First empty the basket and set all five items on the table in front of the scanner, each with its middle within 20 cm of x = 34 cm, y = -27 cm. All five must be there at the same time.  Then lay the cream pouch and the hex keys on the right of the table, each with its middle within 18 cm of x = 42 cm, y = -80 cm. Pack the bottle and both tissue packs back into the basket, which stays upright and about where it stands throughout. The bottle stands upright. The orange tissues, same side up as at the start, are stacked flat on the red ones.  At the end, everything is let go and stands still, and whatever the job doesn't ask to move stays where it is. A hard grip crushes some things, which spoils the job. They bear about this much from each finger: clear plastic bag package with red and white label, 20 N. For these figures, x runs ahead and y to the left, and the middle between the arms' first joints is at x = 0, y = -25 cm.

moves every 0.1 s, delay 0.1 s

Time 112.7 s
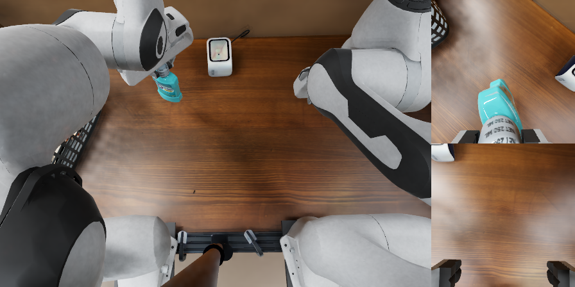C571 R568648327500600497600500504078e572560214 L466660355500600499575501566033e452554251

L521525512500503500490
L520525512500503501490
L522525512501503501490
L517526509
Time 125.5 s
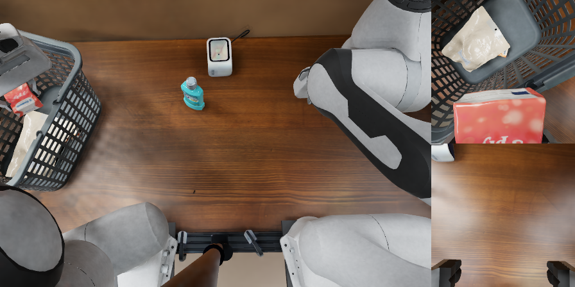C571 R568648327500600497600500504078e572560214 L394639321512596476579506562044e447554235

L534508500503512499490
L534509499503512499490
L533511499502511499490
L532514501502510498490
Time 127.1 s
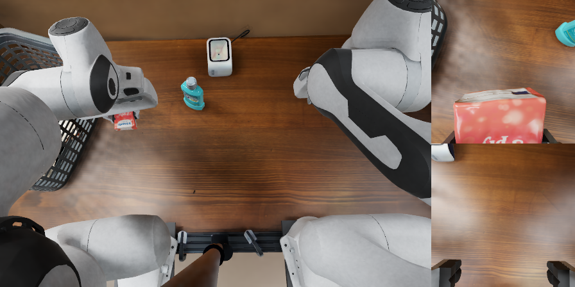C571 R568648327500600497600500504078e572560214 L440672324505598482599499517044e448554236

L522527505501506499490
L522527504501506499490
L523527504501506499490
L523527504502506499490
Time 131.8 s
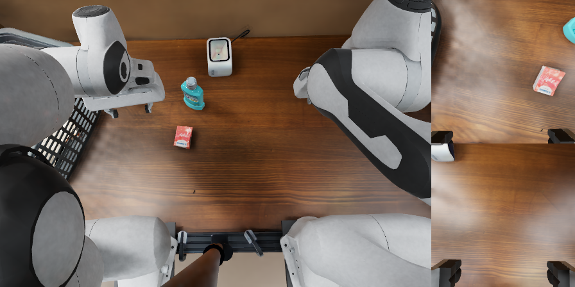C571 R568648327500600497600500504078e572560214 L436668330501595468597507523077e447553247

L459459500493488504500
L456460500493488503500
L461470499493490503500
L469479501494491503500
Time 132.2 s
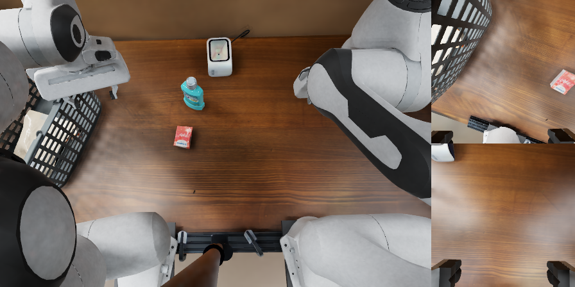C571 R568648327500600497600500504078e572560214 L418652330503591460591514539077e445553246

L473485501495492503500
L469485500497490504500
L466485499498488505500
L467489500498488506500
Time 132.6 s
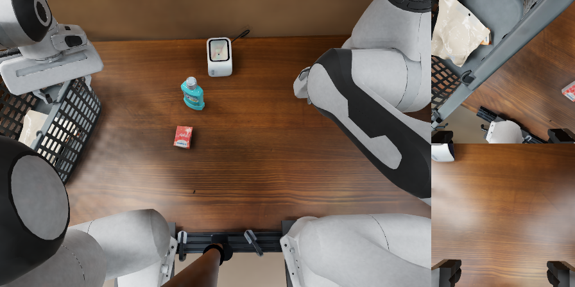C571 R568648327500600497600500504078e572560214 L406646330504590456583522551077e443553250

L467493501498488506500
L466495501498488505500
L465496499498487505500
L465498500498487506500
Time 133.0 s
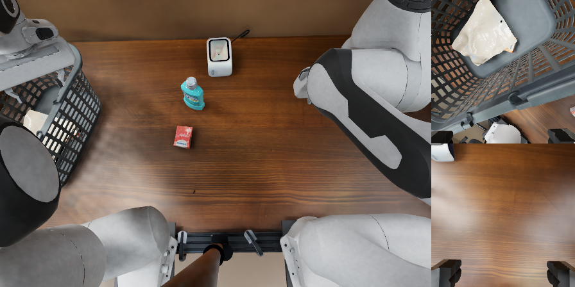C571 R568648327500600497600500504078e572560214 L391644330505589455569530566077e440554254

L466500500498488506500
L467504500498487506500
L467507500498486506500
L469515501499488505500
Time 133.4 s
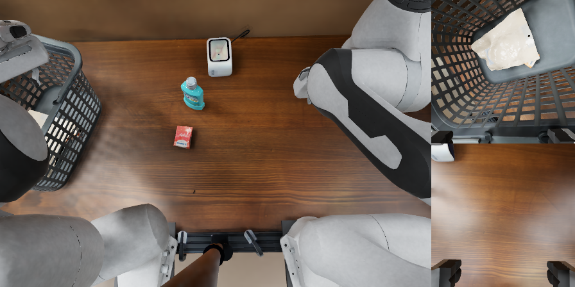C571 R568648327500600497600500504078e572560214 L377646330505588454552537577077e435556261

L473521502499490505500
L474523501499491505500
L480526501500494504500
L485529502501497502500
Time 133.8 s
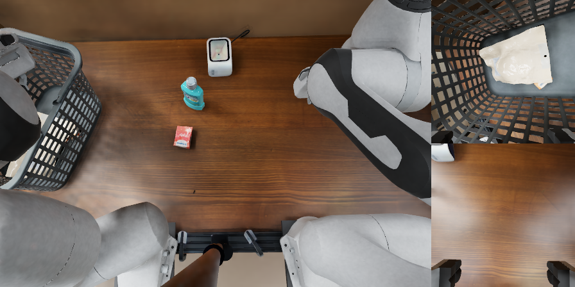C571 R568648327500600497600500504078e572560214 L366657330505588454539541583077e430559269

L488533501501498502500
L490534501501498502500
L492533500501498502500
L494533500501498502500
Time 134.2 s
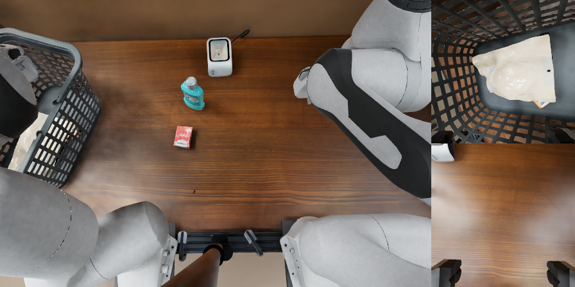C571 R568648327500600497600500504078e572560214 L362670331504589455536541584077e426562275

L494533501501497502500
L494531501501497502500
L495525501
L496519501501499501500
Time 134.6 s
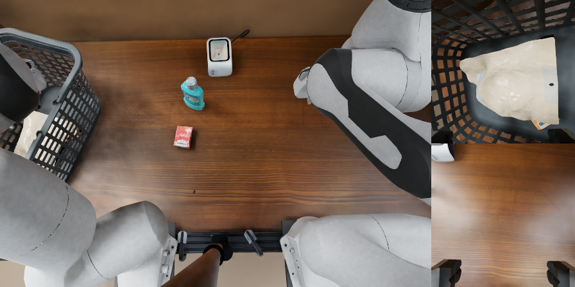C571 R568648327500600497600500504078e572560214 L360683331503590456532541585077e423566280

L498510500
L498508500
L499509500501499501500
L498511500
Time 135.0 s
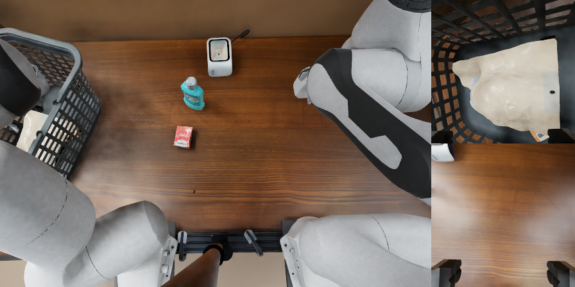C571 R568648327500600497600500504078e572560214 L359688332502590456531541586077e421568283

L499510499
L498506500
L498505500500498500500
L498506500
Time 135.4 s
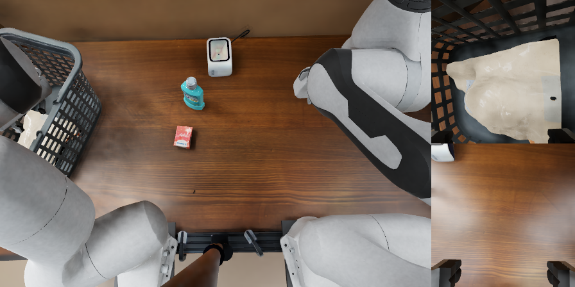C571 R568648327500600497600500504078e572560214 L358691331502590457530541586077e420569285

L498507500
L499504501
hold
hold
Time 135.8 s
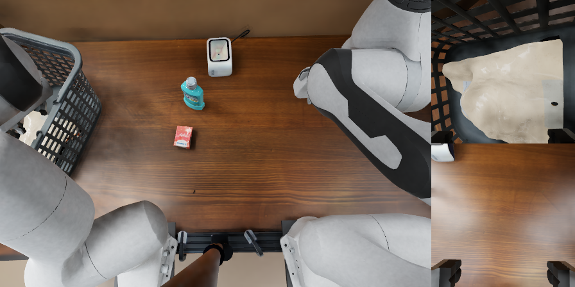C571 R568648327500600497600500504078e572560214 L358693332502590456529541586077e419570286

hold
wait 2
L501513506
L503527512
L503537516
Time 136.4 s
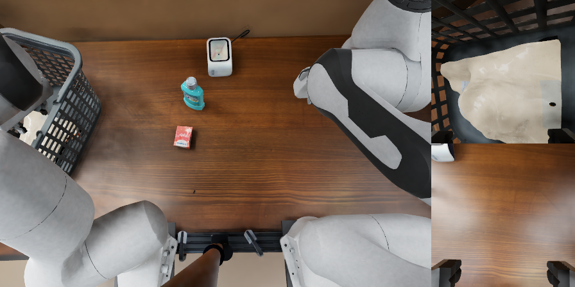C571 R568648327500600497600500504078e572560214 L359698333503590457529541586077e418573288

L502534510
L500527504
L497520495501502501500
L496517491501503501500
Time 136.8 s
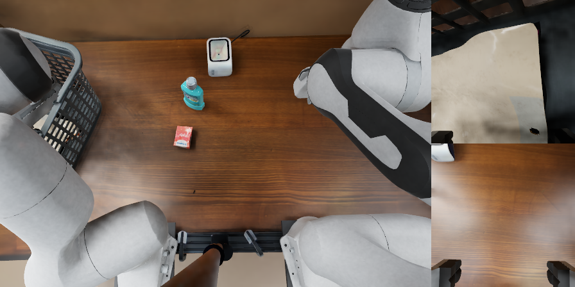C571 R568648327500600497600500504078e572560214 L359710336502590457530541586077e416579294

L496497490498503501500
L496480492495502502500
L497470494493502503500
L498472493493502503500
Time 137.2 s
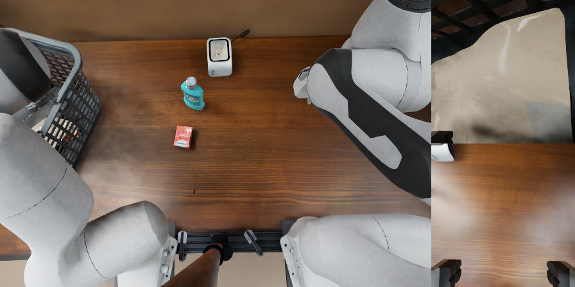C571 R568648327500600497600500504078e572560214 L357704332499588452532546583077e417577293

L498477491492501504500
L496476491492501505500
L497474492493502506500
L497475491493502507500
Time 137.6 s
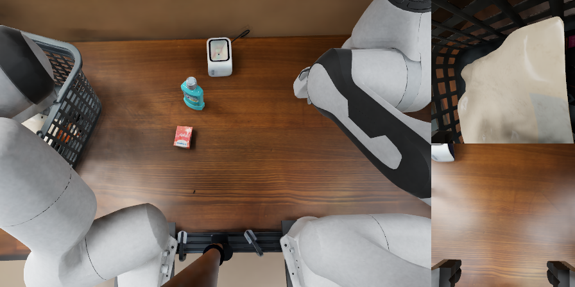C571 R568648327500600497600500504078e572560214 L356693328492581442530558576077e421573290

L497477488494501508500
L497478487494500508500
L496478485495500507500
L495479483495500506500
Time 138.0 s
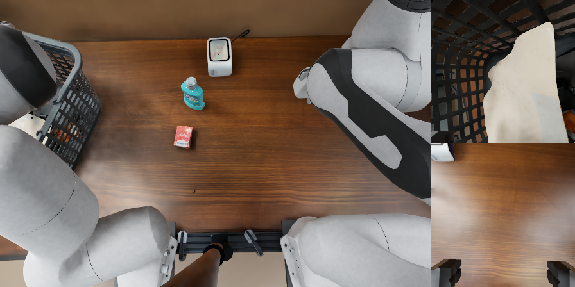C571 R568648327500600497600500504078e572560214 L355684323485575436525566571077e424569287

L497484486497500505500
L498489489497500504500
L500495495499500503460
L500499499499500502460
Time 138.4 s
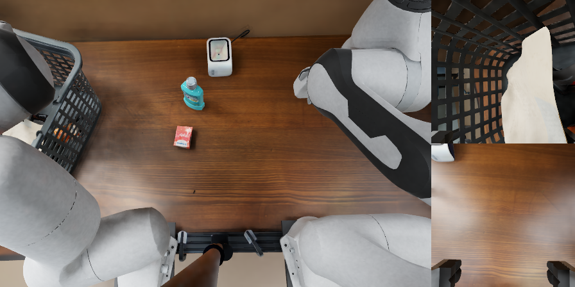C571 R568648327500600497600500504078e572560214 L354679319481572433521570569061e426567284

L500500500500501501460
L499500500500501500479
hold
hold
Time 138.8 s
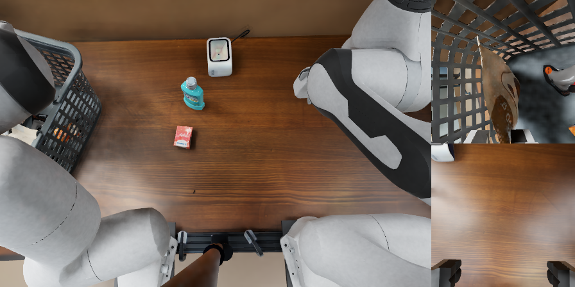C571 R568648327500600497600500504078e572560214 L353679319481572433521570569017e426567284

hold
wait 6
L500500500500500500489
L500500500500500500489
hold
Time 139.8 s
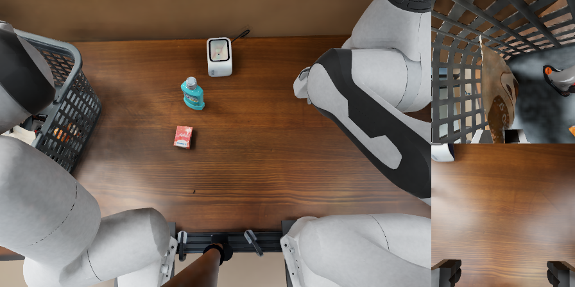C571 R568648327500600497600500504078e572560214 L353679319480572433521570569006e426567284

hold
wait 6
L501488502
L502476504
L502469505
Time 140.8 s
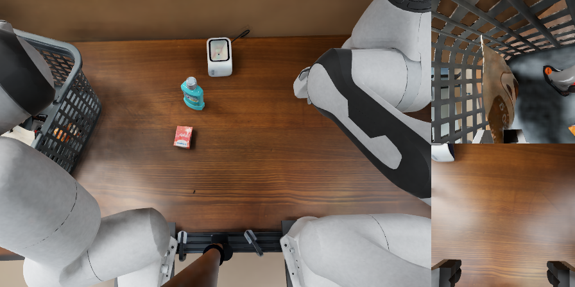C571 R568648327500600497600500504078e572560214 L354673320480572434521569569005e427565281

L501473504
L506465503
L512450504499499500500
L516437505
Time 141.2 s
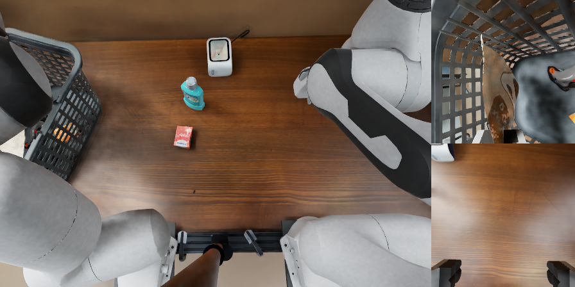C571 R568648327500600497600500504078e572560214 L356660322481572433520570569005e430562276

L515440504499498500500
L514446503
L514446505
L509467503
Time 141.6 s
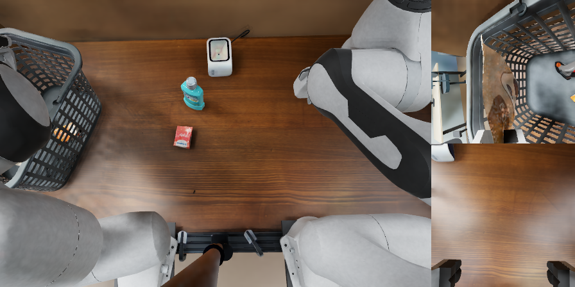C571 R568648327500600497600500504078e572560214 L362635324481571433519570569005e434558267

L502491500
L498508499
L499503501
L500497501
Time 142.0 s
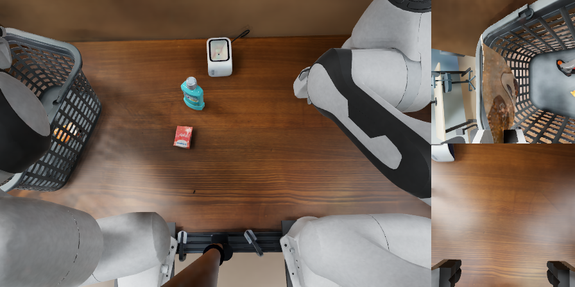C571 R568648327500600497600500504078e572560214 L363633324482571432519570569005e435557265

hold
hold
hold
hold
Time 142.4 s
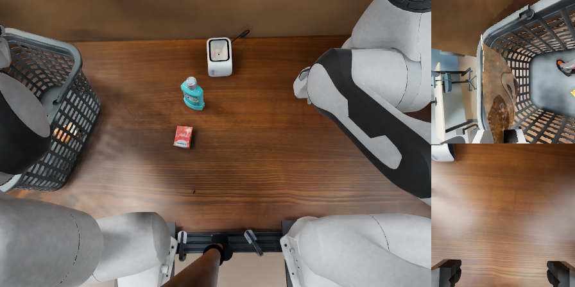C571 R568648327500600497600500504078e572560214 L363633323482571432519570569005e435557265

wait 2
L509477501499499500500
L519454501498498500500
L531441501498497500500
L535448500
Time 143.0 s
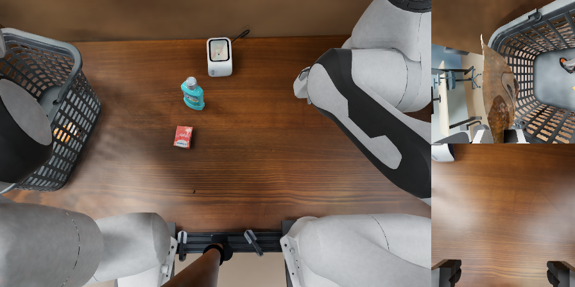C571 R568648327500600497600500504078e572560214 L370617324483570431517571568005e436556262

L534470501498497499500
L533481502498496500500
L532487501498496500500
L533491500498497500500
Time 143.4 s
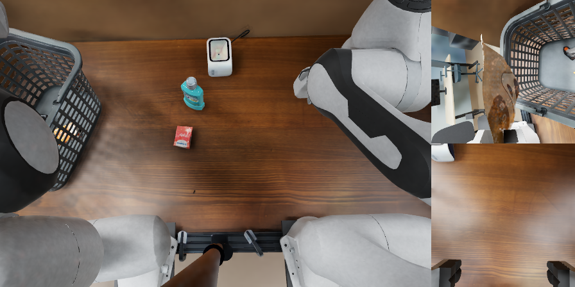C571 R568648327500600497600500504078e572560214 L385606325486567428514574566005e439555259

L536495499498496499500
L537499500498496499500
L536502500498496500500
L536503500498496500500
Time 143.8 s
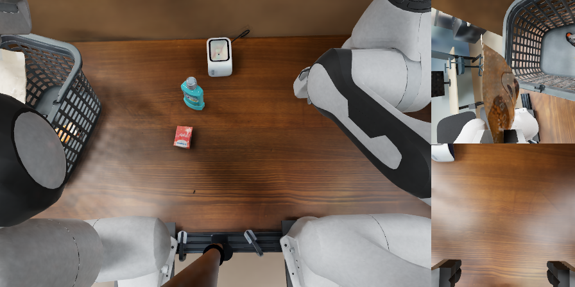C571 R568648327500600497600500504078e572560214 L400606326490565425510576564005e441555259

L536504499498496499500
L535505500499497499500
L535505500499497500500
L536506499498496500500
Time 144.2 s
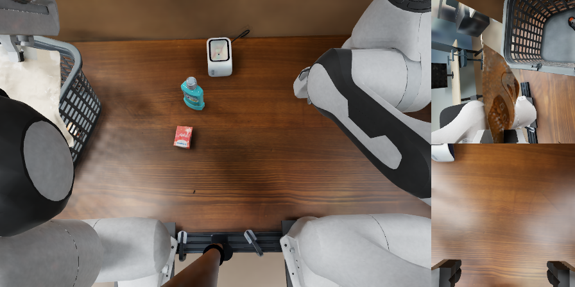C571 R568648327500600497600500504078e572560214 L413608326493564423507577563005e442555259

L536508499498496500500
L535509500498496499500
L534510500498496499500
L534511500498496500500
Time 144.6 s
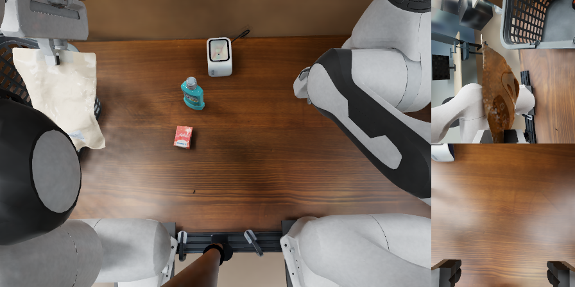C571 R568648327500600497600500504078e572560214 L429612327498561421504579561005e444555259

L533513501498497500500
L534514501498498500500
L533515501499498500500
L532516501499497499500
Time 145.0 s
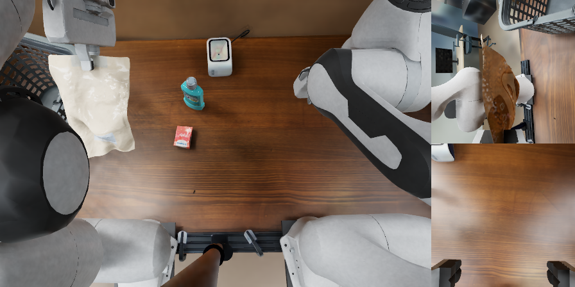C571 R568648327500600497600500504078e572560214 L441617327500559419502581559005e446555261

L530516500499497499500
L529518500
L530520501499498500500
L531520500
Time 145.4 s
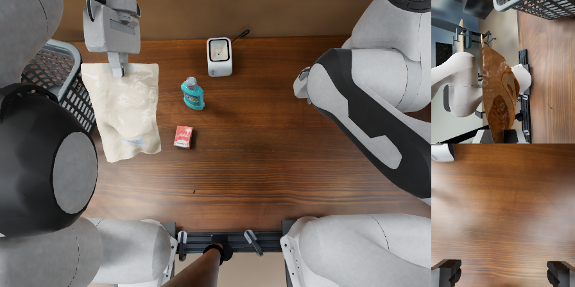C571 R568648327500600497600500504078e572560214 L453625328502558419500581558005e447556263

L529521501499497500500
L529521500499497500500
L529520500498497499500
L529521500
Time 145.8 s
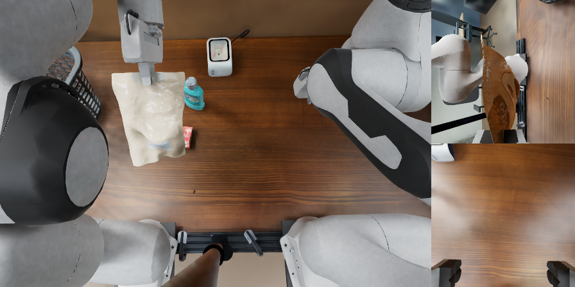C571 R568648327500600497600500504078e572560214 L465633328505556418498583556005e449557267

L529521501499498500500
L529521500499498500500
L529520501499497500500
L529521501499497500500
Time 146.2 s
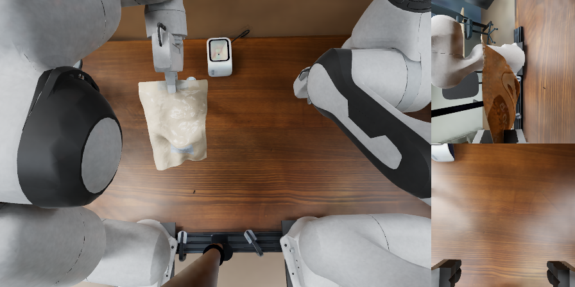C571 R568648327500600497600500504078e572560214 L477643329507555417496583555005e452559272

L529521501
L529521500499498499500
L529520500498497500500
L528520501498497500500
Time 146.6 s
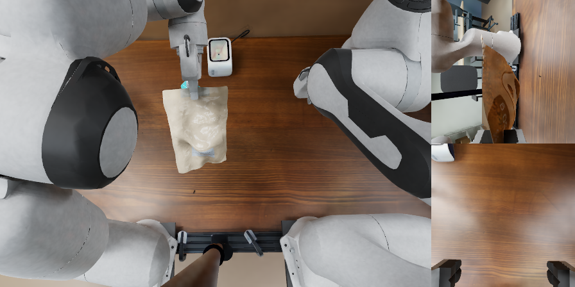C571 R568648327500600497600500504078e572560214 L491653329510553416495585553005e455562279

L529520502
L530520502499498500500
L529520501499497500500
L528521501499497500500
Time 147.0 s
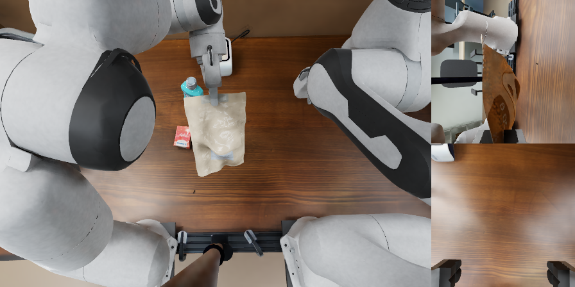C571 R568648327500600497600500504078e572560214 L502662330513552416493585552005e459566285

L528520501499498500500
L530519501498498500500
L530520502
L528521502499498499500
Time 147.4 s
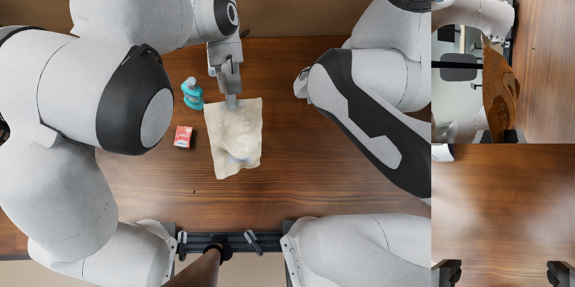C571 R568648327500600497600500504078e572560214 L513670330514551415492586550005e462570291

L529520501499497500500
L529519501498497500500
L529520502
L529521502499498500500
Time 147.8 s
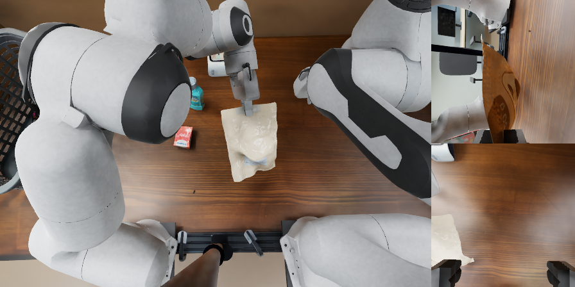C571 R568648327500600497600500504078e572560214 L525679331517549415491587548005e467577297

L523523501
L515522500
L509520501499499500500
L508515501
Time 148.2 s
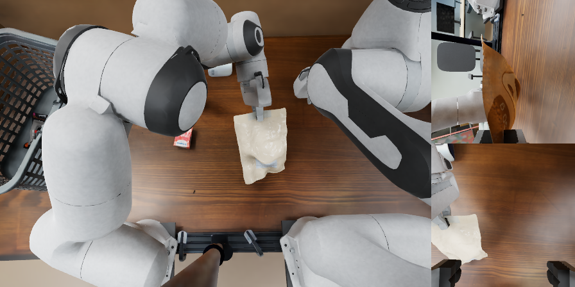C571 R568648327500600497600500504078e572560214 L532688331518549415490587548005e471583302

L508512501
L506507500
L503506500
L501506500
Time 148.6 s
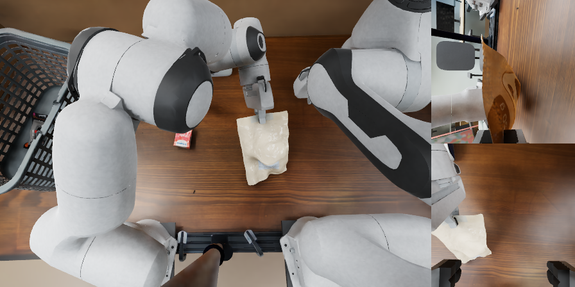C571 R568648327500600497600500504078e572560214 L534692331518549415490587547005e473586304

L500508500
L500508500
L501507500
L501506500
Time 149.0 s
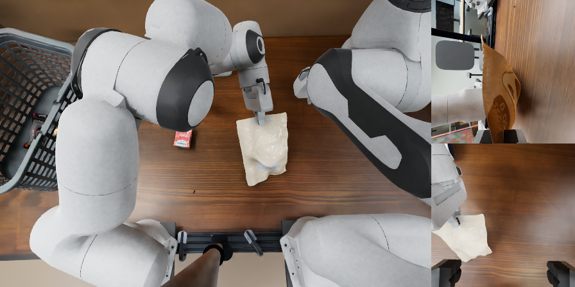C571 R568648327500600497600500504078e572560214 L534695331519548414490588547005e473588305

L501505500
L500503500
hold
hold
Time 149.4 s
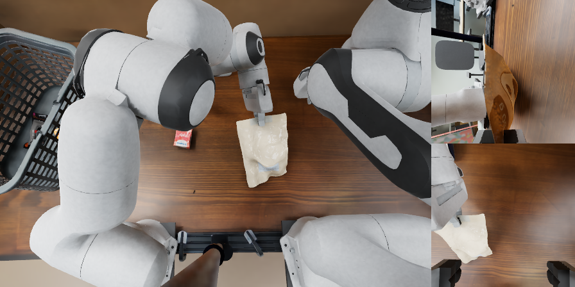C571 R568648327500600497600500504078e572560214 L534696331519548414490588547005e473589306

hold
L500507502499499500527
L499514504499499500527
L499519505499500500540
L500518505499500500524
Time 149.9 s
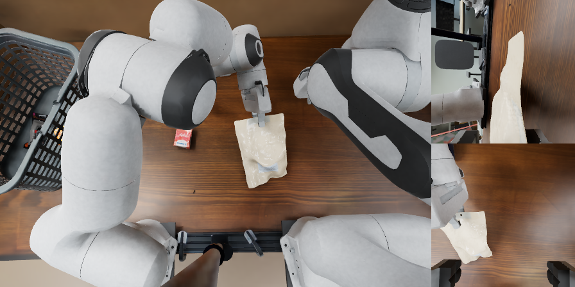C571 R568648327500600497600500504078e572560214 L533702332519547414489588546052e474592307

L500516504503500501529
L500517503506500501514
L500518501511500502512
L500517501512500503500
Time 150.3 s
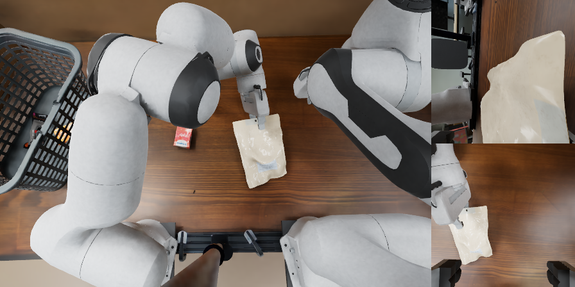C571 R568648327500600497600500504078e572560214 L533710334518557420487582556075e476594308

L498509500508500502500
L497501503
L496500509
L497500510
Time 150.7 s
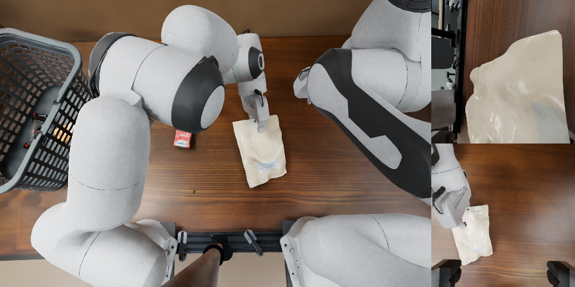C571 R568648327500600497600500504078e572560214 L532711336518561423486579559076e477593307

L499501508500501500500
L499501505
L499500506
L498500506
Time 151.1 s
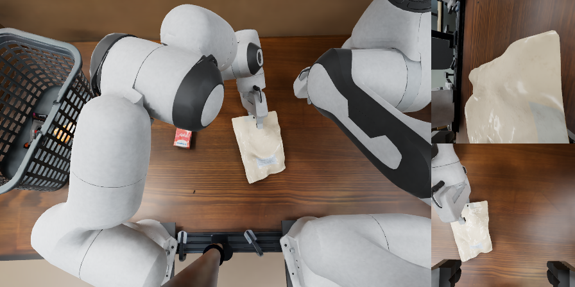C571 R568648327500600497600500504078e572560214 L532712338517561423487579560076e477594308

L498500506
L499500503
hold
hold
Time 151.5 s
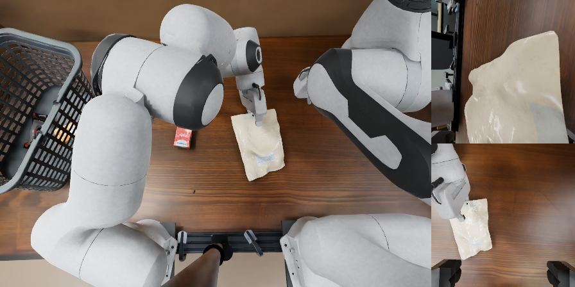C571 R568648327500600497600500504078e572560214 L532712340517561423487579560076e476595308

hold
L500475500
L500450500
L492434500501499500500
